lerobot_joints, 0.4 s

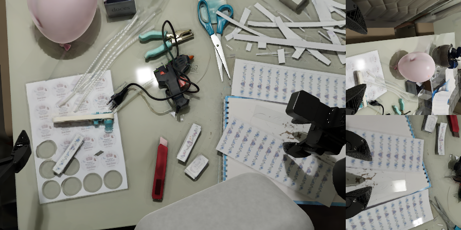R joints 18 -43 8 -141 29 69 71, 291 -260 63, 20 28 -94, 84 -53 2, 51. L joints 19 11 29 -153 -15 75 -56, 375 343 202, 77 -21 -60, -27 -96 0, 92. Camera 140 35 1111, 22 -3 -98, -16 -99 0
{"right_j1.pos": 18.1, "right_j2.pos": -42.9, "right_j3.pos": 7.6, "right_j4.pos": -141.0, "right_j5.pos": 29.4, "right_j6.pos": 68.5, "right_j7.pos": 71.3, "right_grip.pos": 55, "left_j1.pos": 19.3, "left_j2.pos": 10.9, "left_j3.pos": 29.0, "left_j4.pos": -153.3, "left_j5.pos": -14.6, "left_j6.pos": 74.6, "left_j7.pos": -56.0, "left_grip.pos": 100}

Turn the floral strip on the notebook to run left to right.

{"right_j1.pos": 23.4, "right_j2.pos": -41.0, "right_j3.pos": 9.0, "right_j4.pos": -146.6, "right_j5.pos": 32.1, "right_j6.pos": 72.9, "right_j7.pos": 68.9, "right_grip.pos": 64, "left_j1.pos": 19.3, "left_j2.pos": 10.9, "left_j3.pos": 29.0, "left_j4.pos": -153.3, "left_j5.pos": -14.6, "left_j6.pos": 74.6, "left_j7.pos": -56.0, "left_grip.pos": 100}
